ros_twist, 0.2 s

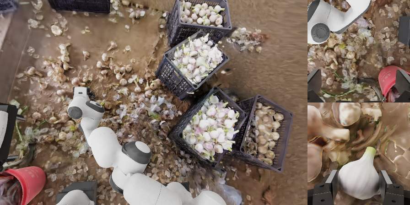R 640 286 26, 58 10 -81, 1 -99 -12, 45. L 325 266 630, -3 2 -100, -100 0 3, 85. Camera 307 -27 1067, 24 -14 -96, -4 -99 14

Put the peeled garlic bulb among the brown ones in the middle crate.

right_twist: {linear: {x: 0.000, y: 0.000, z: 0.000}, angular: {x: 0.00, y: -0.02, z: 0.00}}
right_gripper: {position: 0.005}
left_twist: {linear: {x: 0.000, y: 0.000, z: 0.000}, angular: {x: 0.00, y: 0.00, z: 0.00}}
left_gripper: {position: 0.085}
